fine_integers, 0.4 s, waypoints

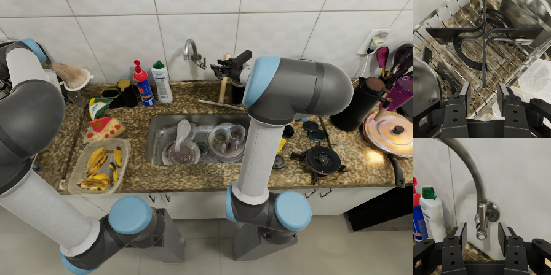R 615 -45 302, 69 67 -26, 70 -72 0, 36. L 484 796 340, 28 29 -92, 71 -71 0, 30. Camera -177 18 998, 52 -1 -85, -2 -100 0
61468,-4546,30230,-20254,-8215,-15495,3607,48420,79599,33965,-27046,-11181,-5650,3011

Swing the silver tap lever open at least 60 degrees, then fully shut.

61468,-4536,30217,-20255,-8217,-15495,3589,48139,79280,35615,-26999,-11166,-5811,3024
